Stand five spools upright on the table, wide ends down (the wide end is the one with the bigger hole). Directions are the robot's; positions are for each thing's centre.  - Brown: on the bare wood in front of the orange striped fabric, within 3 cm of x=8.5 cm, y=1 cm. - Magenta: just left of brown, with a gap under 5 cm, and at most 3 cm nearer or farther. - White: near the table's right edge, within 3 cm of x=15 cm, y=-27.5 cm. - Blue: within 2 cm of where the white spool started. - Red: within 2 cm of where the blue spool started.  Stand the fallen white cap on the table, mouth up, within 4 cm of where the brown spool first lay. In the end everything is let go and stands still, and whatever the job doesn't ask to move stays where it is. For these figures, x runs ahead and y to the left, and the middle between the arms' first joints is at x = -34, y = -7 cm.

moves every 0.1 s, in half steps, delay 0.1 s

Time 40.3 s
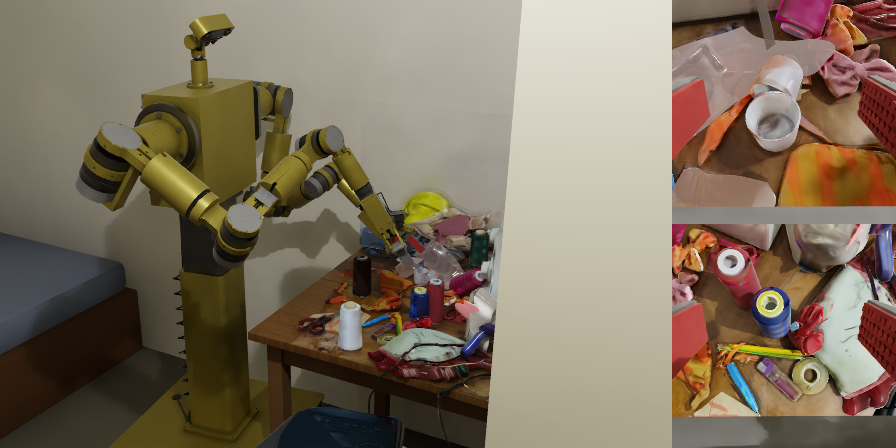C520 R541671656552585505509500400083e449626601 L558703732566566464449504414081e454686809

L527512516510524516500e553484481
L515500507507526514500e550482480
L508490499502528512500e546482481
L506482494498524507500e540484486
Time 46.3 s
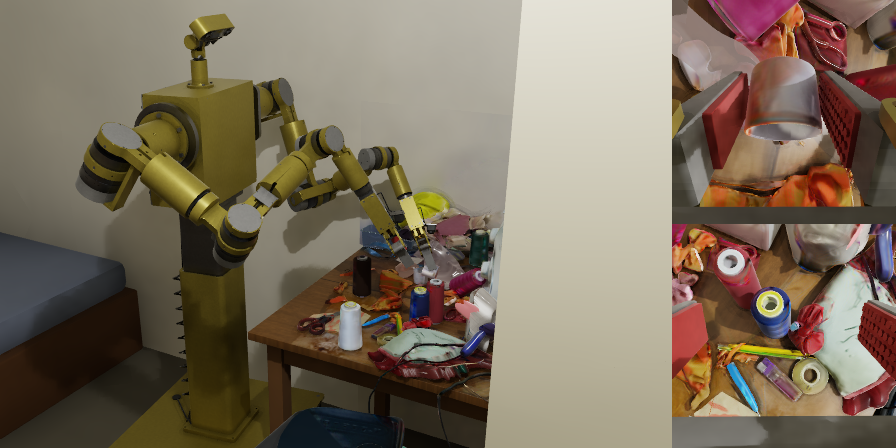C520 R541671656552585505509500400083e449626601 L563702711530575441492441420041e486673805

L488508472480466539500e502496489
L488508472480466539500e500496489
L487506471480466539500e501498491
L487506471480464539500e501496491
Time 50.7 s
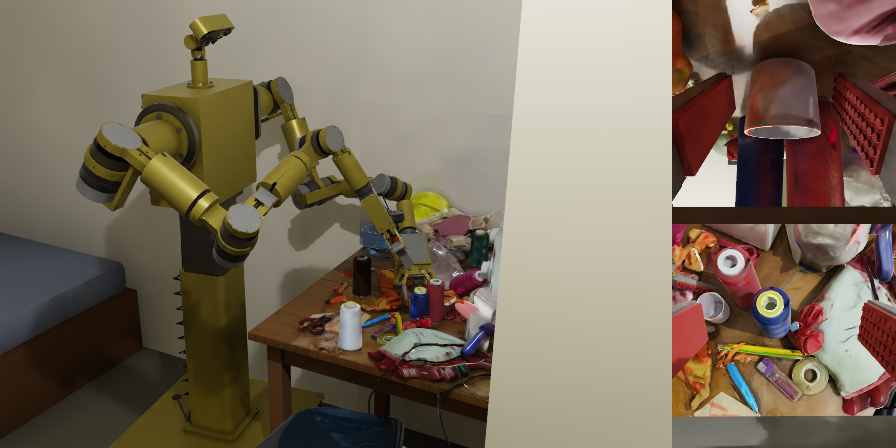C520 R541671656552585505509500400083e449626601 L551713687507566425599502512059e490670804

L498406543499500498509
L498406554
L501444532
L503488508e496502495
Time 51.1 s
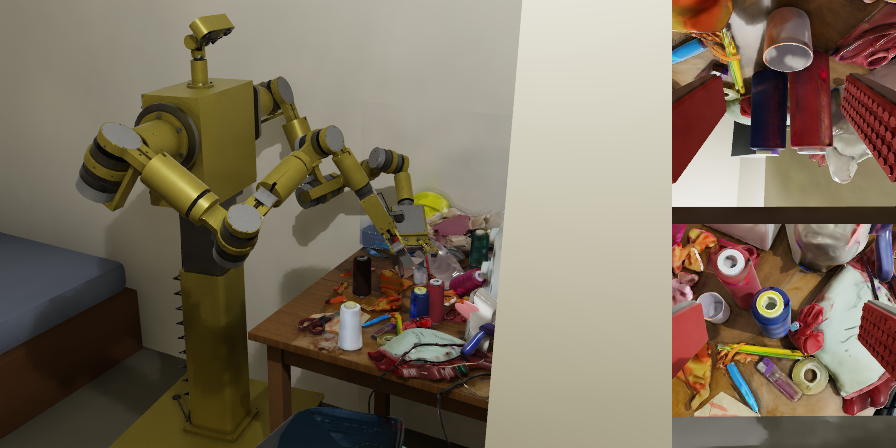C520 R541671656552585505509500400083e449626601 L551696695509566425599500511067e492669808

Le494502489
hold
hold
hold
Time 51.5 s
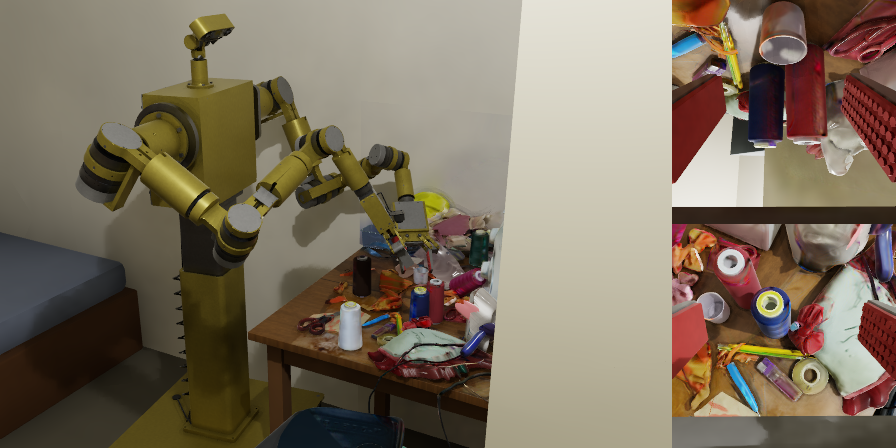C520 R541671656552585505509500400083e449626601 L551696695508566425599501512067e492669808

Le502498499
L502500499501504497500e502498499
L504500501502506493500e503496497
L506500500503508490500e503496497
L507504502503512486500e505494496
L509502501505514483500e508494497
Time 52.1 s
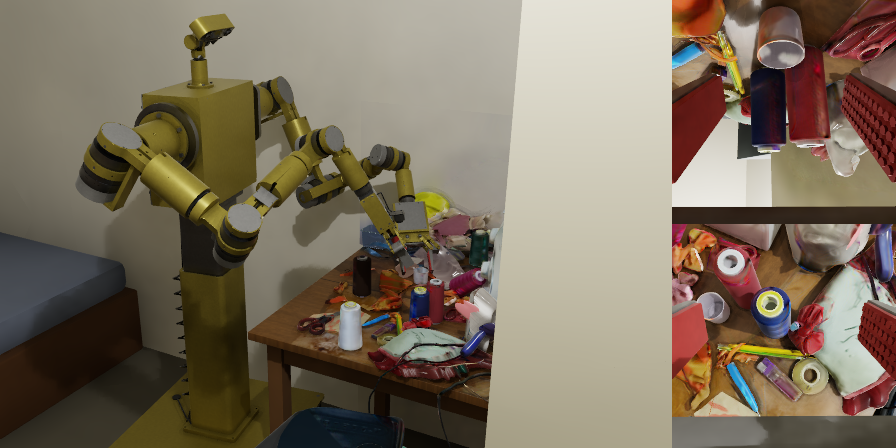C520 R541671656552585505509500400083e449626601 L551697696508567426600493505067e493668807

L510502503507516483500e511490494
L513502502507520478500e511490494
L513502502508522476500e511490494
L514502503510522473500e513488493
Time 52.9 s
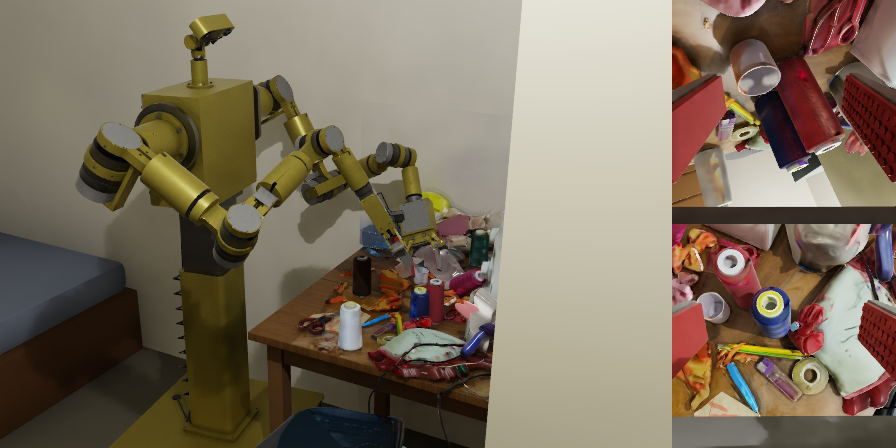C520 R541671656552585505509500400083e449626601 L558698697510573432586459469067e497664804

L519500506512532468500e513486493
L519500506514534467500e516482490
L522498507512534468500e514482491
L522500507514536467500e514482491
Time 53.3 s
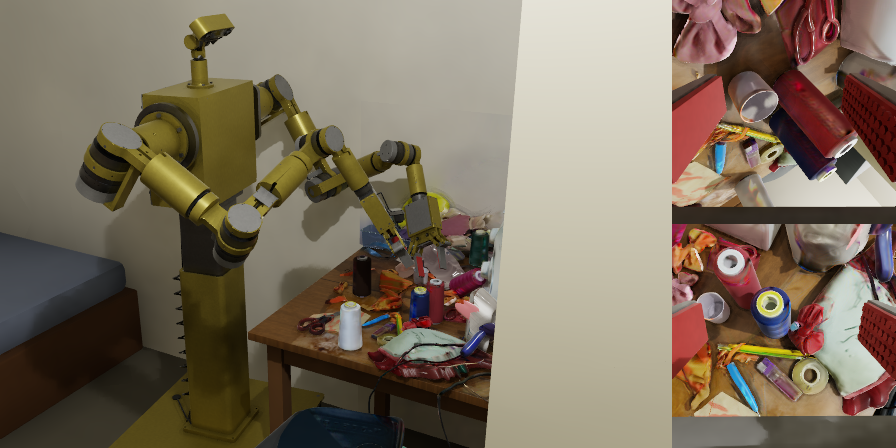C520 R541671656552585505509500400083e449626601 L562698699512576436562444445067e500660802

L522498509516536467500e516480490
L522498509514538467500e516480490
L522496509514538469500e514480491
L520496510516538469500e516478490
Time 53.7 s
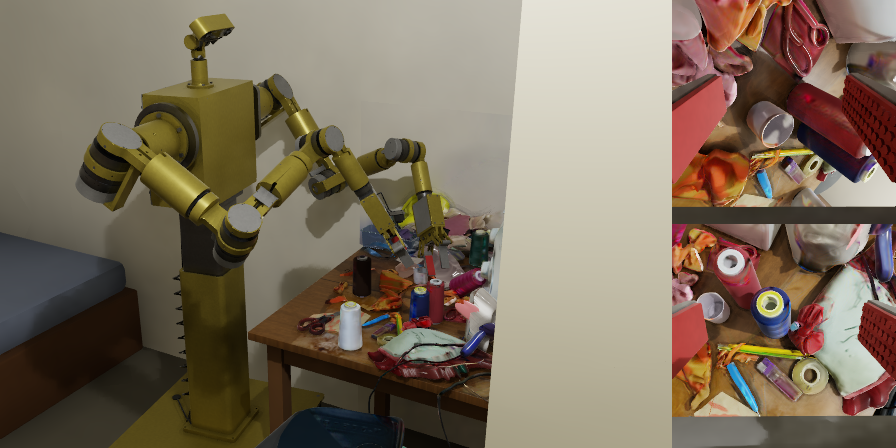C520 R541671656552585505509500400083e449626601 L567698701514580441529440425067e503657800

L520494510516540469500e514480491
L521496512515540471500e514480491
L523494511515538471500e512480492
L521494512515538471500e512480492
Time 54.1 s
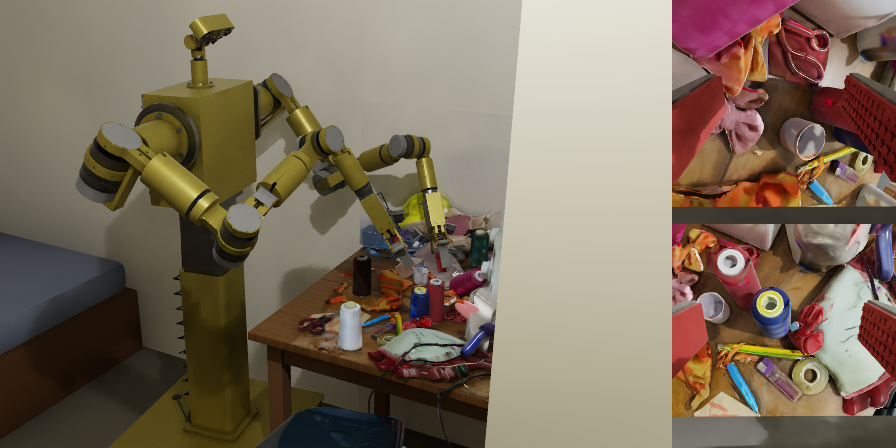C520 R541671656552585505509500400083e449626601 L571697703516583446491447416067e506652798

L519494510516538473500e512480492
L519494512517536475500e512478492
L519492512515536478500e512478492
L519492512515536478500e510480492
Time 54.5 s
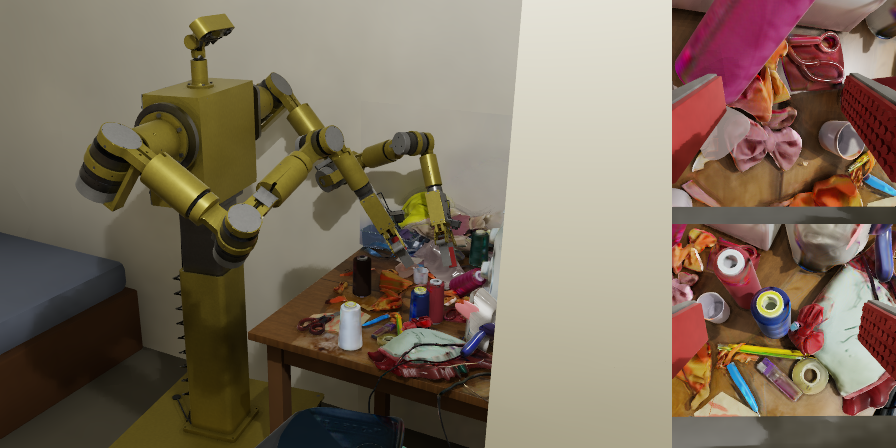C520 R541671656552585505509500400083e449626601 L575696706518586452457463418067e508648797

L517492511513534478500e508482493
L515492512514532480500e509482495
L515492512515530482500e510480492
L514492510514530485500e508482493
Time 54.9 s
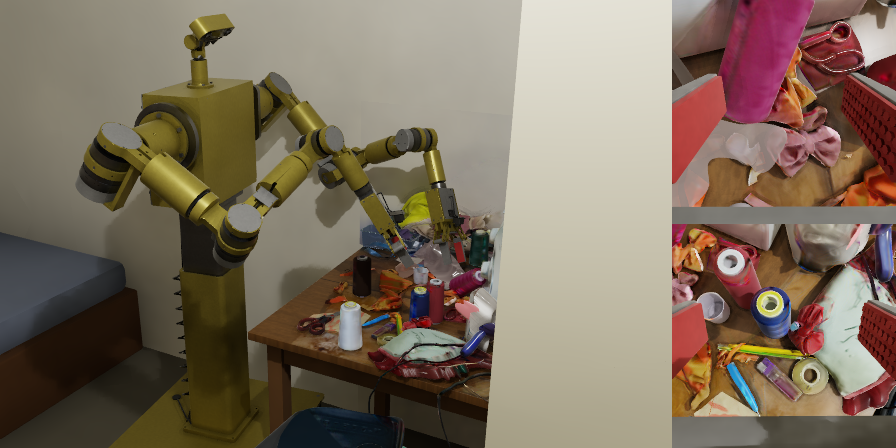C520 R541671656552585505509500400083e449626601 L579695708520588456433480428067e510645796

L514494510512528485500e506484494
L512492510510524488500e505488496
L510494509509520490500e505488496
L508494506507518491500e504490499
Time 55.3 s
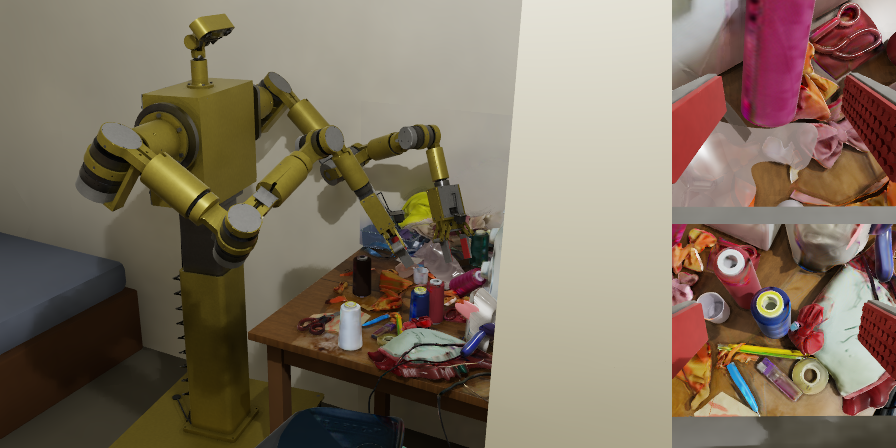C520 R541671656552585505509500400083e449626601 L581693710521589460419492441067e511642794

L506496506507516491500e504492499
L506496504506512494500e502494499
L503496503503508497500e502494499
L501498502501506497500e500498500
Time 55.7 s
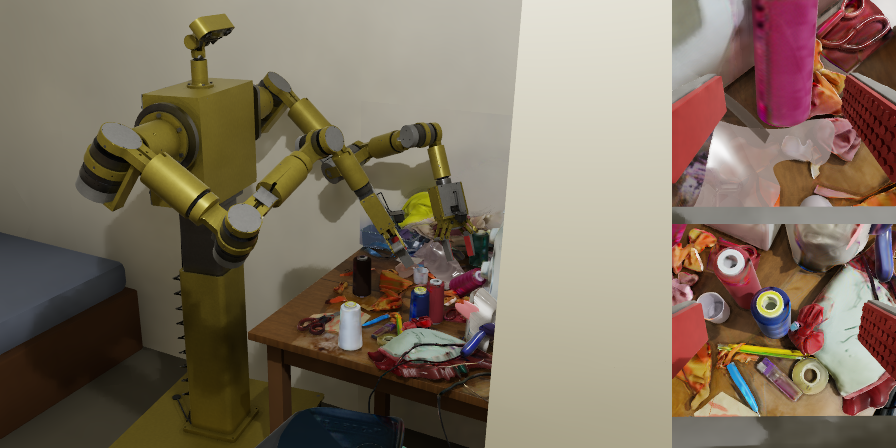C520 R541671656552585505509500400083e449626601 L583693711522590461415498448067e512640794

Le500500500
hold
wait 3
L504510494
L507520489503500501500
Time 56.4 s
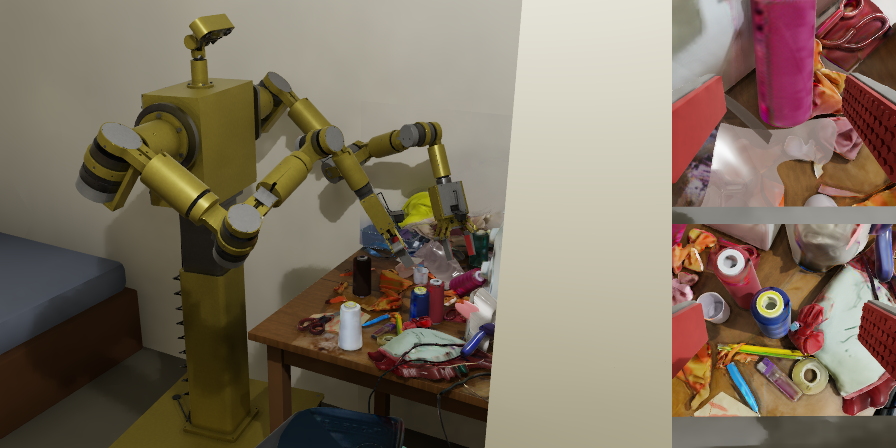C520 R541671656552585505509500400083e449626601 L583693711522590462414499449067e512639793

L507522489505500502500
L506522487
L506522487503500501500e512478498
L507520489e513474500
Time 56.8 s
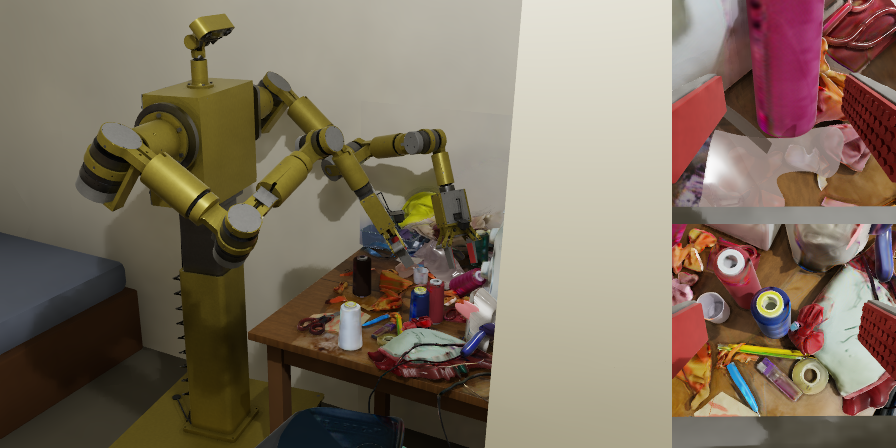C520 R541671656552585505509500400083e449626601 L584699707520591463414499450067e513637791

L509520495
L506524492
L505526490
L505526490
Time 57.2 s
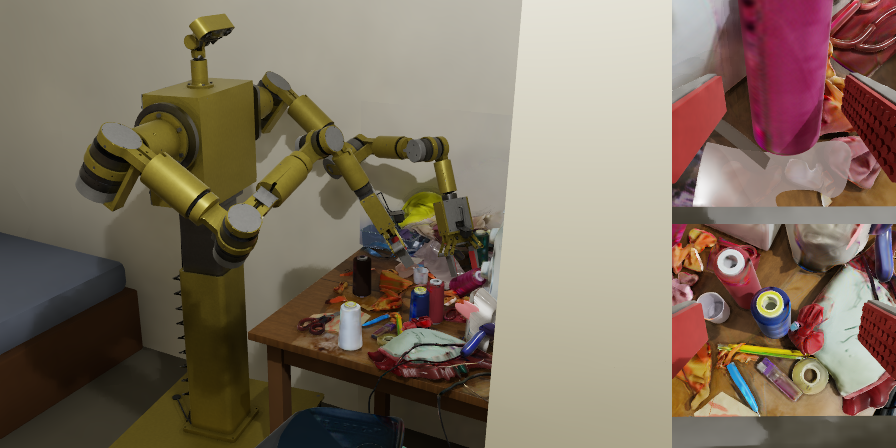C520 R541671656552585505509500400083e449626601 L586704706520591464414499449067e514634790

L505526490e506478492
L506522492e508476493
L506514498
L501508497
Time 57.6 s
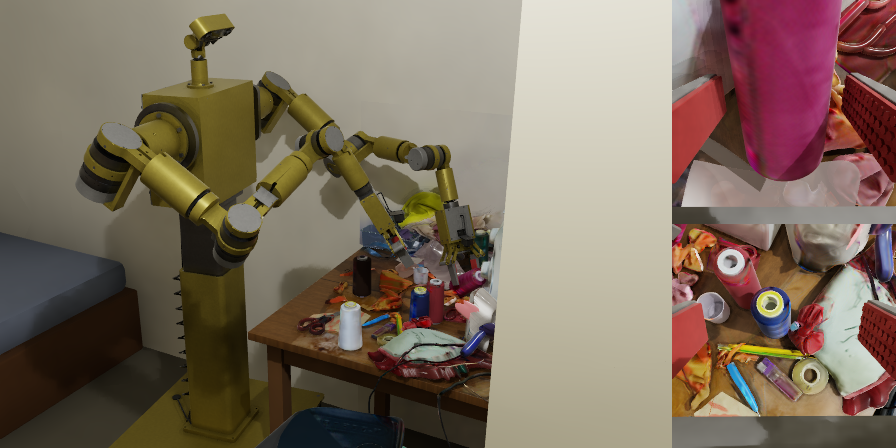C520 R541671656552585505509500400083e449626601 L587708705520591464414499449067e514631788

L501504497503500501494
L500502500501500502494e503490497
L500500500500500500488e502500506
L501500502500500500488
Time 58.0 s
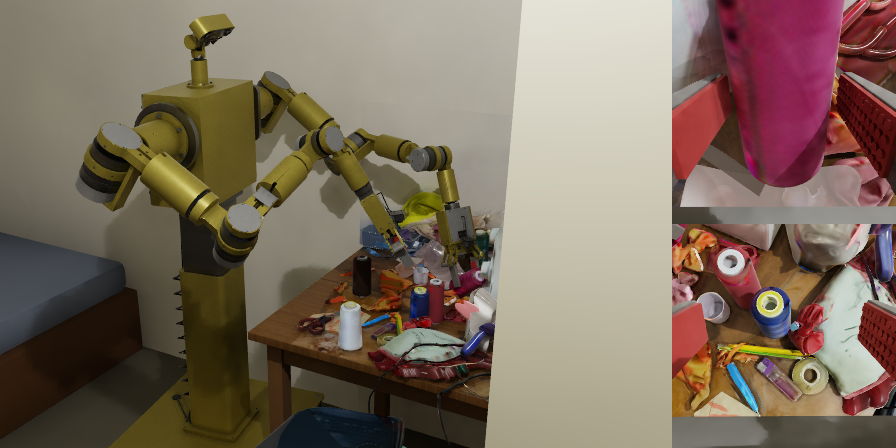C520 R541671656552585505509500400083e449626601 L587708704520591465414499450058e514629787

L500500500500500500488
L500500500500500500488
L500500500500500500494
L500500500500500500494
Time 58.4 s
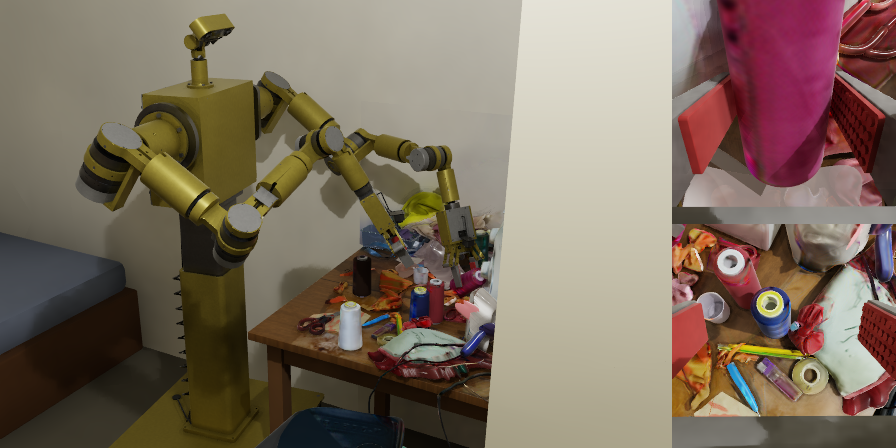C520 R541671656552585505509500400083e449626601 L587708704520591465414499450053e515630788

L491478505500500500494
L483454511500500500504
L481450511
L483448511
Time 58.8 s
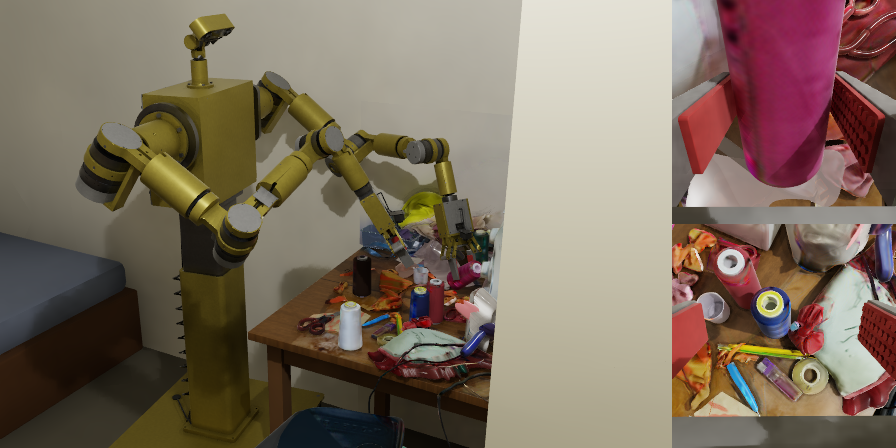C520 R541671656552585505509500400083e449626601 L584700705520591464414499449053e515631791

L491472505
L498492501
hold
hold
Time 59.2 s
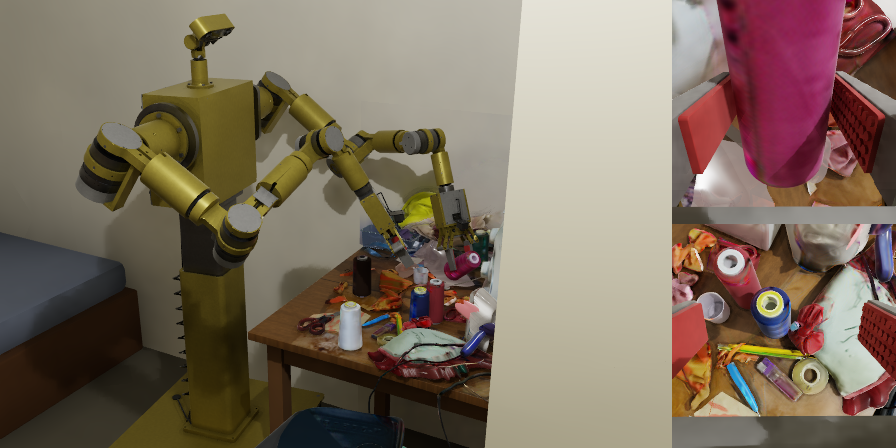C520 R541671656552585505509500400083e449626601 L583697706520591464414499450053e515634794

hold
L490496501496488495500
L478494504493476492500
L479496501495484493500
L480498503495484493500
L476494504492478490500
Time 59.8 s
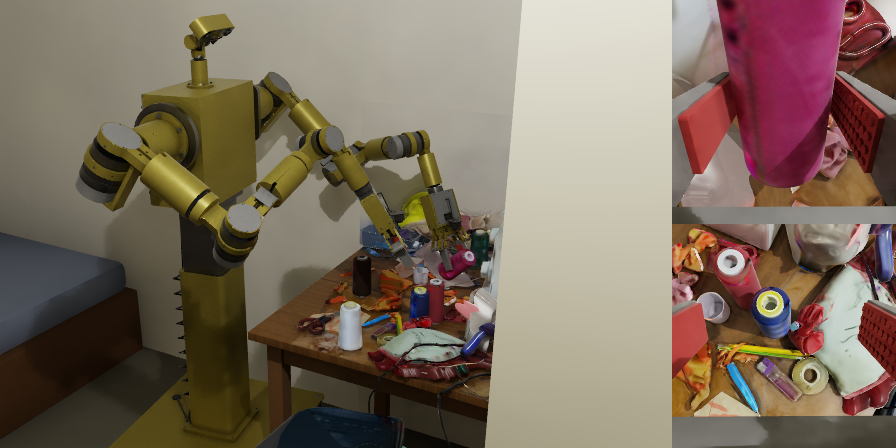C520 R541671656552585505509500400083e449626601 L579695707531588464423501436053e512643797

L478498504495484491500e488534519
L478498504495484493500e489526517
L477494506493478492500
L476496504495482491500
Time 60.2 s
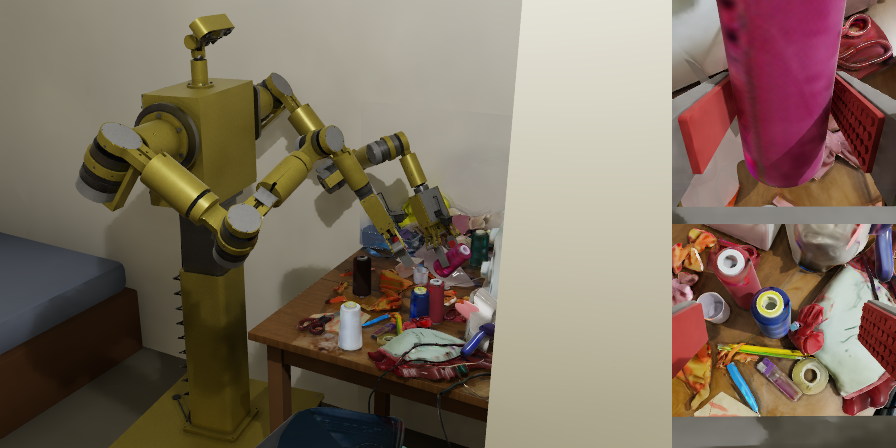C520 R541671656552585505509500400083e449626601 L575694709542584466434503425053e509651800

L476496504495484491500
L474496505492482490500
L470498506492482490500
L470498506493484492500
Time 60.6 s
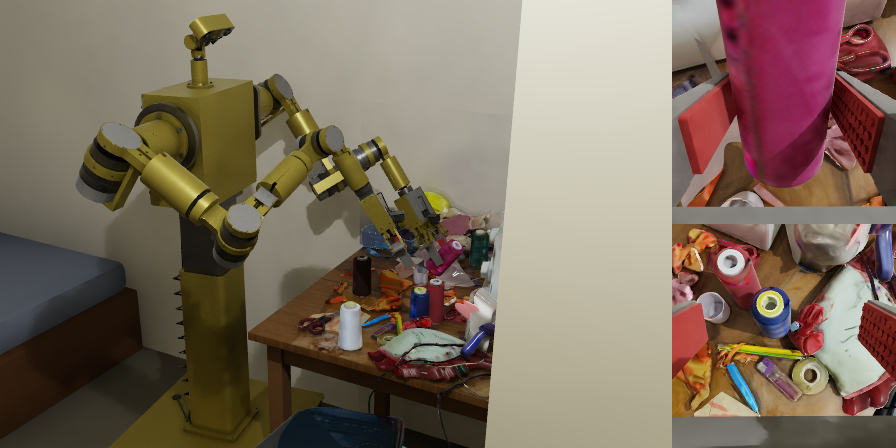C520 R541671656552585505509500400083e449626601 L570693710553579469446503416053e503658801

L472496506495486491500
L472496506494486489500
L478498504495490493500
L477500506495490493500e461530493
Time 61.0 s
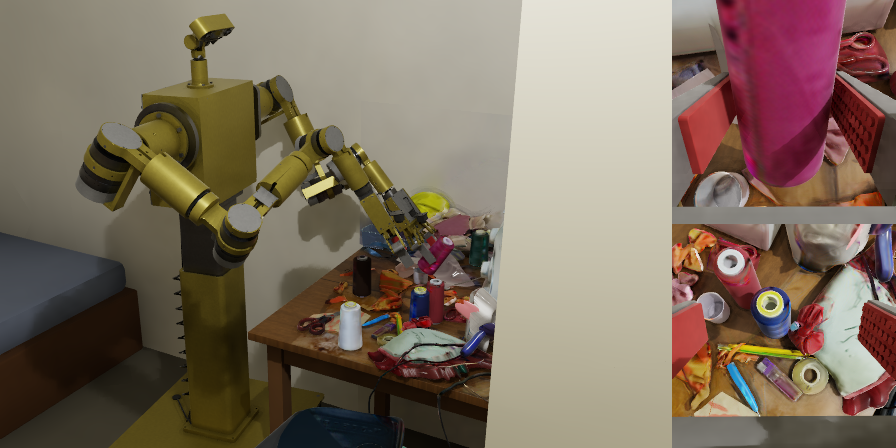C520 R541671656552585505509500400083e449626601 L565693712560575472455503411053e496664801

L476498509493490492500e453536493
L471500508493490492500
L471500508495488491500
L480500503496494495500
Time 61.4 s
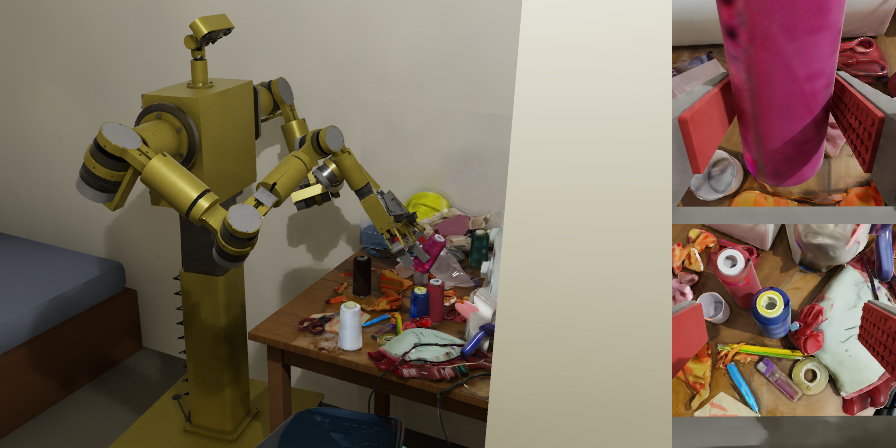C520 R541671656552585505509500400083e449626601 L560691714568569474463501407053e489670800

L480500505495496493500e462524501
L478498510495494491500e450532503
L472502510495496491500
L472504510495496491500
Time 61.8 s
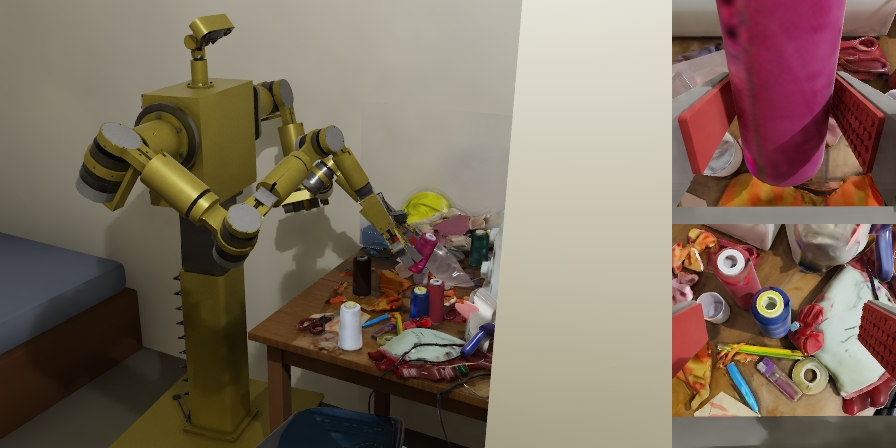C520 R541671656552585505509500400083e449626601 L555690715573563474467500406053e480676801

L472504512497494491500e447528506
L480500509497496492500e444524499
L476504509496498495500
L474504511495500493500
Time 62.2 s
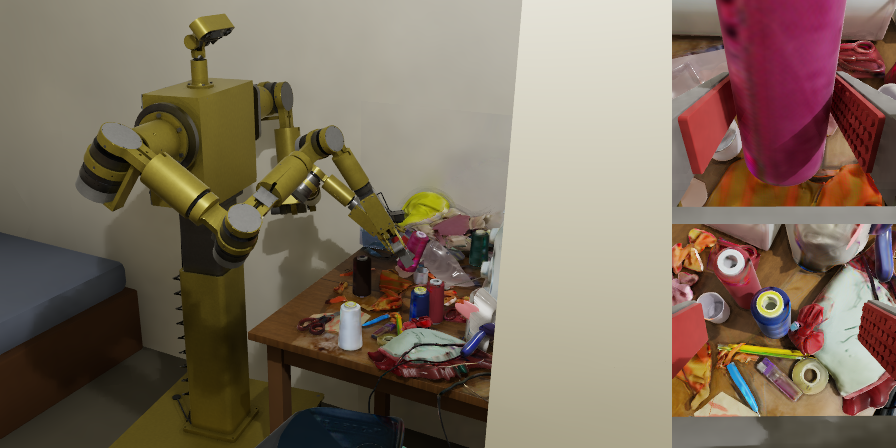C520 R541671656552585505509500400083e449626601 L551690718578558475470499405053e471680803

L474504511497502491500
L475504513497502491500e435526521
L475504513497502491500e421526518
L471508515497500492500
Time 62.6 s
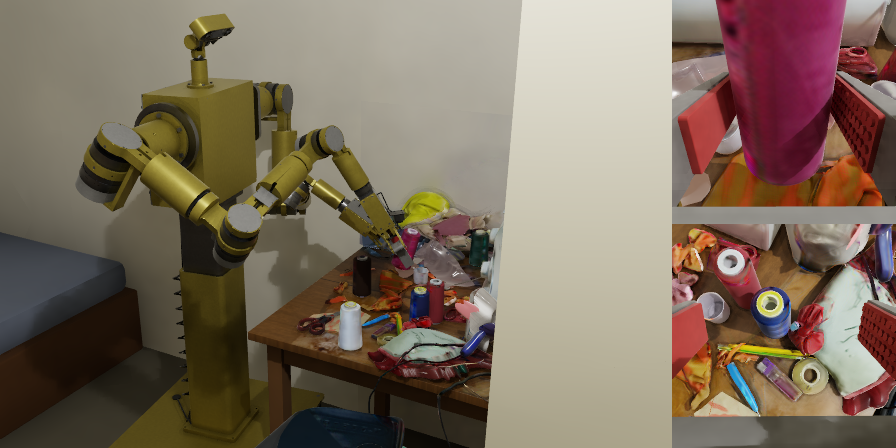C520 R541671656552585505509500400083e449626601 L545691720581551472468499405053e463684808

L476506511497500492500
L478504510497502492500e444512520
L475504513497502492500e428514524
L474508516497500492500
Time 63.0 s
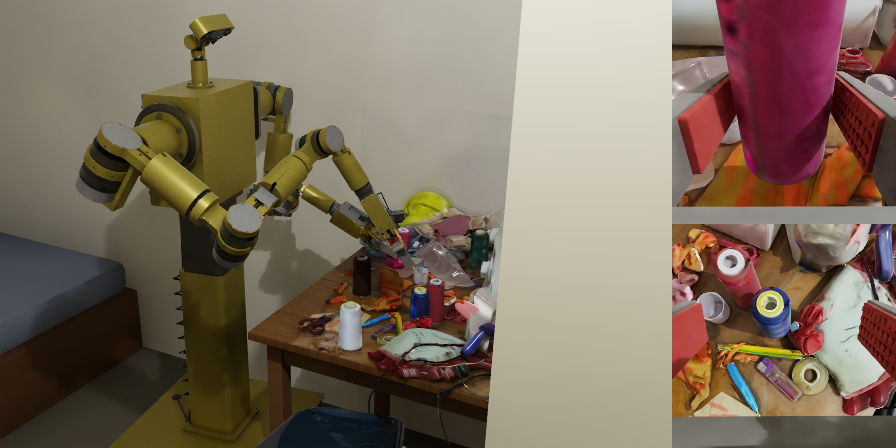C520 R541671656552585505509500400083e449626601 L540691722584545470467499406053e452687814

L473508514497502492500
L476504515497504491500e439504532
L475504513499504490500e425504529
L478510514498500494500
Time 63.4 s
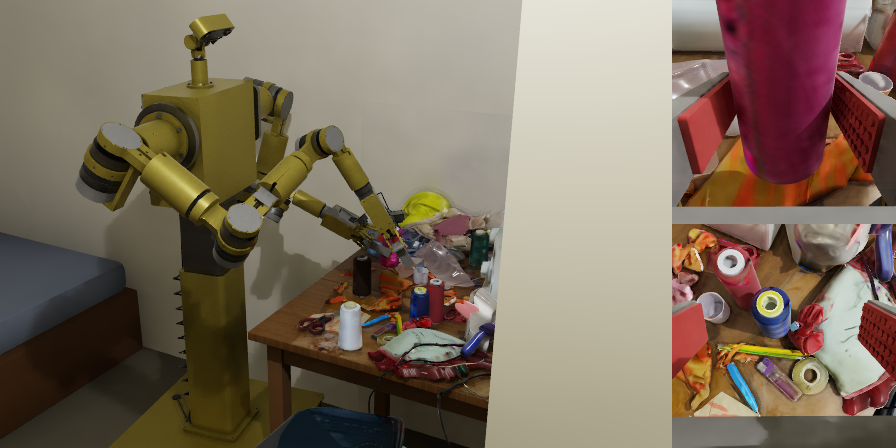C520 R541671656552585505509500400083e449626601 L535692725587538467465499406053e441688821

L479508512497502492500
L477512513499502492500e446496528
L477514513499502492500e432492524
L475516513498502494500
